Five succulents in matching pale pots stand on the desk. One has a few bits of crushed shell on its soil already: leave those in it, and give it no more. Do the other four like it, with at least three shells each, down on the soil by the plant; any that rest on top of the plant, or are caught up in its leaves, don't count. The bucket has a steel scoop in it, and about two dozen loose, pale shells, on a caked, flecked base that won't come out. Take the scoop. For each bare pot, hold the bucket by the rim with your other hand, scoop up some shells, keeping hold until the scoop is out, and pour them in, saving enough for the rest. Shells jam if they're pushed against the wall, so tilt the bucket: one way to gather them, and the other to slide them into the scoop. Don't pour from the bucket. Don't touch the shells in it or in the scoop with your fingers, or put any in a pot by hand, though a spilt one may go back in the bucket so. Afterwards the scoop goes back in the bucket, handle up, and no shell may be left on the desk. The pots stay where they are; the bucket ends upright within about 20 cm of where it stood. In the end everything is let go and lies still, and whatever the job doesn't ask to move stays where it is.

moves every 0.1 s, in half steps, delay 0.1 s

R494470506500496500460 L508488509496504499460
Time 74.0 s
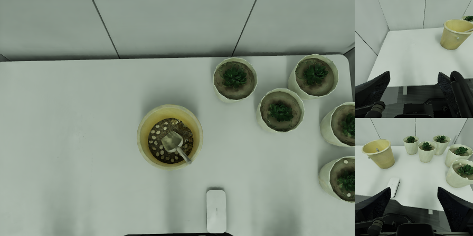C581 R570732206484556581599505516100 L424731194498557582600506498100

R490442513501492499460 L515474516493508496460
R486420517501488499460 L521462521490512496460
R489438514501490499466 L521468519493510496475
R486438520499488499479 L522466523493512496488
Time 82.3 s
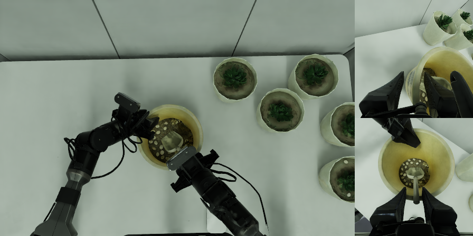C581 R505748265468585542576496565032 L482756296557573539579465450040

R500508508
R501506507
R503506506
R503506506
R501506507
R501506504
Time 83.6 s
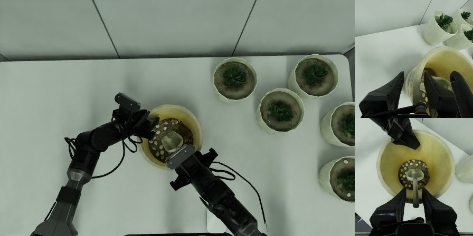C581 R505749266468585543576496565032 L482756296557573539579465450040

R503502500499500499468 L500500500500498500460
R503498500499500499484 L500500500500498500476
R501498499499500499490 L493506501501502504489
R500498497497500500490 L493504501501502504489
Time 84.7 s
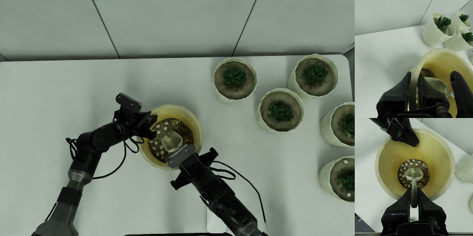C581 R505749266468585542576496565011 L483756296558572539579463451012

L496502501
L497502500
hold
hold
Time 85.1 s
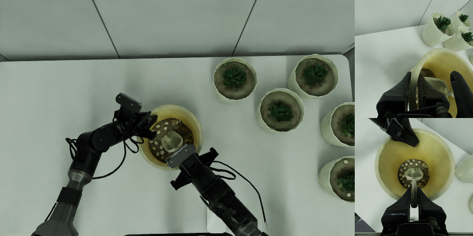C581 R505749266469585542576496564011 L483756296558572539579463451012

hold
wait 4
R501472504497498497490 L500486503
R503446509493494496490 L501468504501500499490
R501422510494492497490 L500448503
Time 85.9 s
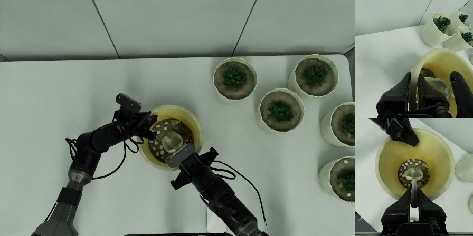C581 R506748266470587540576496565011 L483755296558572539579463451012

R498406513500494503490 L500430503500498497490
R494398503507496507490 L493406493501490496490
R493394490508496509490 L486382483504482493490
R492396474513496513490 L479366470507474493490
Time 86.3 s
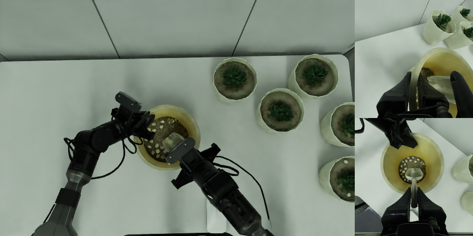C581 R506737266471589535574498567011 L480752295553575539579472446011

R488396464518494516490 L479354462507466487490
R484402455521492519490 L481346457509458483490
R484410452520492520490 L484344455513456482490
R489438469515494516490 L502372467509464477490
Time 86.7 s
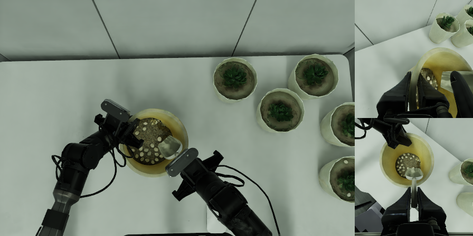C581 R505724260465585538571498570011 L471740290541578548586485451011

R493460487511498511490 L519402482505474473490
R493474499508500509490 L527424493502478470490
R491476503508500509490 L531432495500482469490
R491474503508500509490 L531432495500482469490
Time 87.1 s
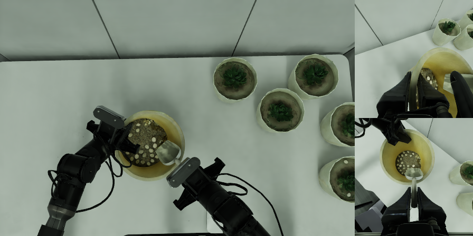C581 R505720257462584539570498571011 L468735287536577553589489455011

R491474503508500509490 L531430498502482467490
R491478503508500509490 L528436497502482470490
R493484504506500506490 L520450500500484475490
R497492503 L510470502499486482490
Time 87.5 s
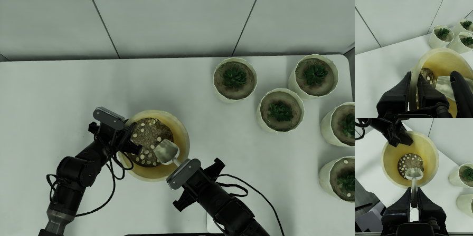C581 R504718257459581542570498572011 L472728287540573555589482458011

L501488504497490489490
L499500504497494494490
L497502503
L497504503
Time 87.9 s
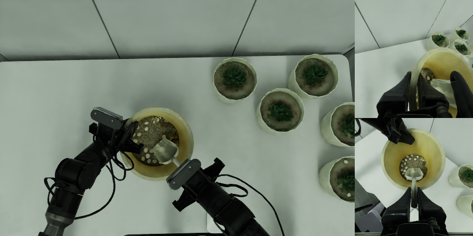C581 R504717257459581542570498572011 L473726287541571557590479461011

L497504503
L499504501
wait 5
R483512517507496501490
R467526532511492503490
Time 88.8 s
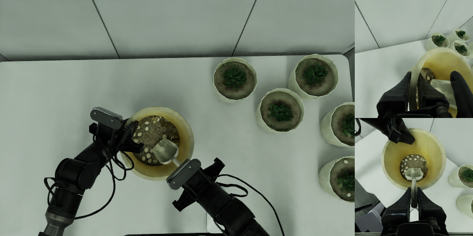C581 R504717257459581543570498572011 L473726287542571557590478462011

R466536534513492502490
R473548527507492499490
R483546514503496497490
R489540508
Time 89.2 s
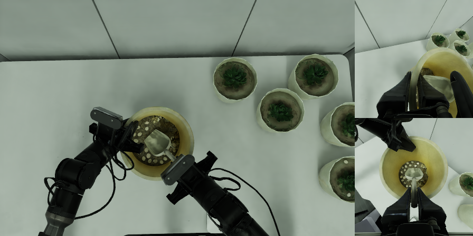C581 R499720262455576547568496573011 L473726287542571557590478462011

R497536500507498501490 L504496496506498506490
R503534494513498507490 L510492490511498511490
R509528492517498512490 L511482486517500517490
R509512492520498514490 L512468483521500519490
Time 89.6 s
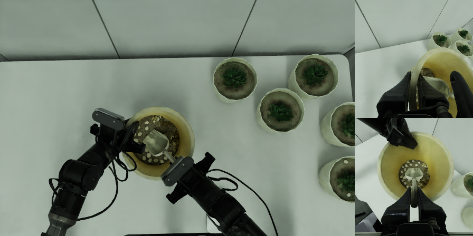C581 R499726261453573549568495573011 L473727287539571558591481463011

R507500493524498519490 L512450483527500522490
R509494494527498522490 L512436483529500524490
R507484496528498523490 L512424483532500527490
R506476497529500524490 L510414485534500529490
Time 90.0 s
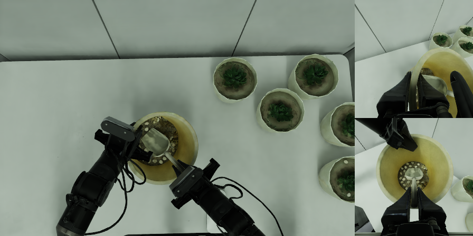C581 R500726259445561557568494573011 L476722284531569566592496461011

R501468499529500524490 L509406486535500530490
R499462501531500526490 L504398487535500530490
R497456506531500526490 L503392486535500530490
R496452507531500526490 L502388484536500532490
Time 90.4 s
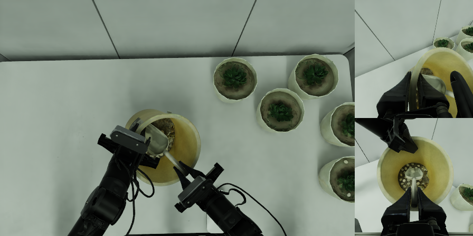C581 R501721259438543565570492571011 L478711282521562575591515462011

R493448510531500526490 L503388483536500532490
R491446508531498526490 L504388482536500532490
R490446510531498526490 L504390482536500532490
R489446511531500526490 L506392480535500530490
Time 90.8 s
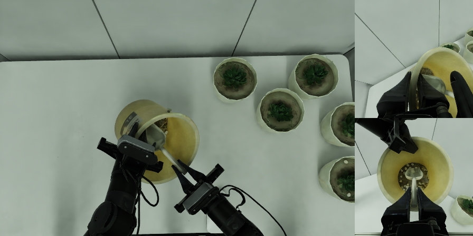C581 R500714260433523570571492570011 L479697280512552584587535466011

R489450514531500526490 L507396482536502532490
R487464515529500524490 L499398487538500533490
R487482515525500520490 L487412493538496536490
R489488514522500517490 L486424494535496536490
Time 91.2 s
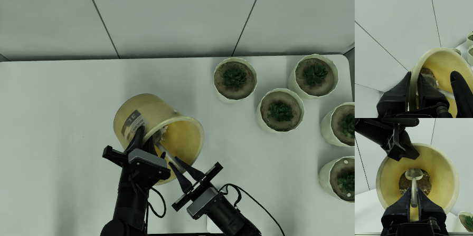C581 R498704262431499572572491569011 L484685277510541591583548470011

R493494510518500516490 L484440496531496531490
R497498506517500514490 L484448496527496527490
R507502496515500513490 L486458497520496523490
R514502489515502513490 L484464498517496520490
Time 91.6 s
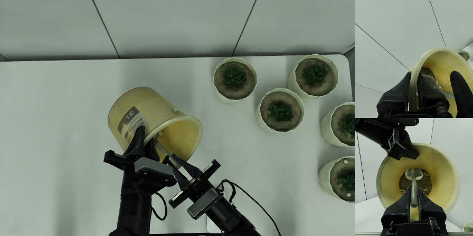C581 R497702263432485571573492568011 L484680277507532594578557475011

R516502485508498523490 L477460503514496517490
R513502485502494531490 L473454507514494517490
R509500486495490538490 L469444511514494517490
R506500489491486539490 L464442515513494519490
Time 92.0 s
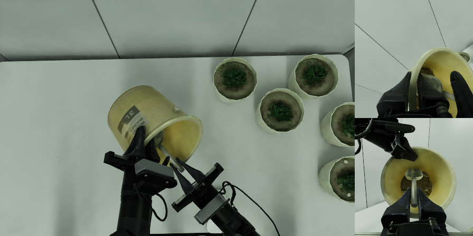C581 R499701260434472570573498569011 L485677277507530595578557476011

R501494493485486537490 L462440521511496520490
R499488496483484534490 L457436522510494521490
R499478501481486529490 L454430525510494521490
R496470504483486528490 L453428526510494518490
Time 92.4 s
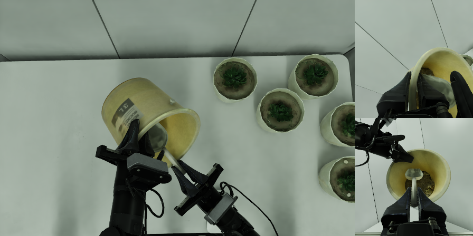C581 R500697259436463567566519573011 L482670280507530595579557476011

R500472503486490520490 L459442521508496517490
R507478499486494511490 L464458518505496517490
R518496490479498490490 L473496512497496508490
R527508482473502473490 L480528511490498501490
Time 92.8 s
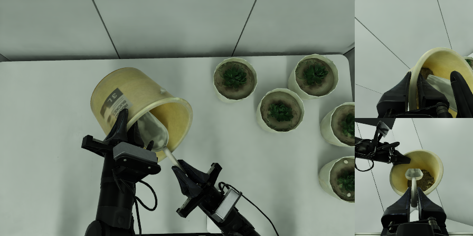C581 R501692259437461567559532574011 L478664283507530595579557476011

R530522476469502460490 L484550510483498494490
R529534478468504456490 L484556510482498490490
R529538481468504453490 L482552507482500487490
R527534482468502453490 L480546505483500486490
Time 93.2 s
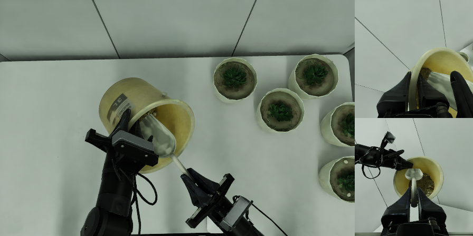C581 R506692254433482572565533569011 L478676284510544589584545468011

R524526485467502454490 L482540507487500484490
R521522488468502456490 L484538507489500486490
R518522490468500456490 L486540508489500483490
R516522490467500457490 L487542507489502483490
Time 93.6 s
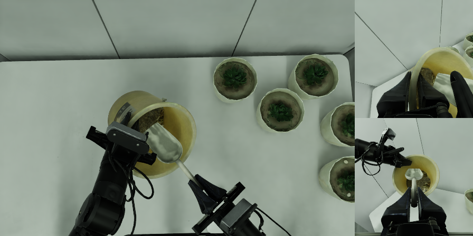C581 R509695251432511573572529563011 L477689285515556581589529464011

R519520487471498461490 L487550507486502480490
R523520486476498467490 L489554508483502480490
R518518490485498473490 L490538507489502486490
R530508482495500483490 L493542507490502487490
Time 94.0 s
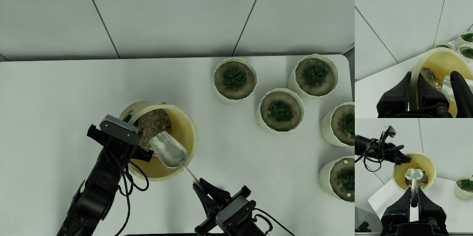C581 R512697249436535568577525559011 L475701285523565573592510462011

R541500474500500489490 L494552508489502486490
R546496472504500490490 L497554508489504486490
R554508484506506492490 L496546510483504480490
R558520496506512494490 L494540511479504476490
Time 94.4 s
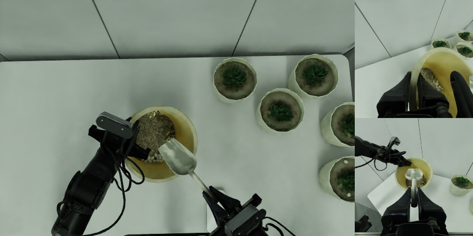C581 R518695244437537569577522559011 L475711285530569565592496462011

R566532519507520499490 L493524513485502476490
R569536536508526500490 L493512507488500479490
R572536548511528503490 L493504504490500482490
R551524535510520502490 L496500501492500489490
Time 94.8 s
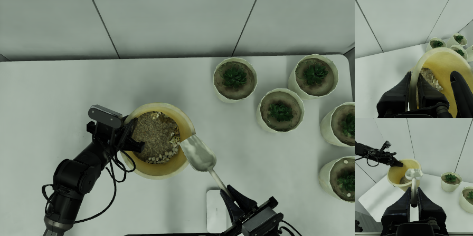C581 R528699247445535576584520551011 L473716288539570559591479464011

R553524532510520502490 L496504499493500490490
R560526533510524502490 L496504499492500489490
R575532539510528502490 L497502497492500486490
R555524530507520501490 L497504497493500487490
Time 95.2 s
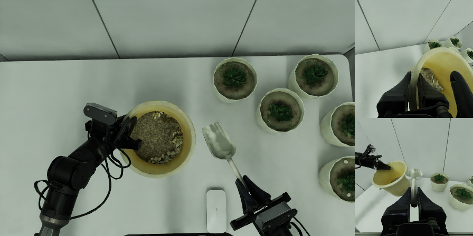C581 R538704252455530584589520541011 L473716288544569557589471466011

R559524526506520500490 L499508496493500487490
R566526525506524500490 L499510496492500486490
R579530529506528500490 L499510499489500483490
R558524522504520499490 L499504499492500486490
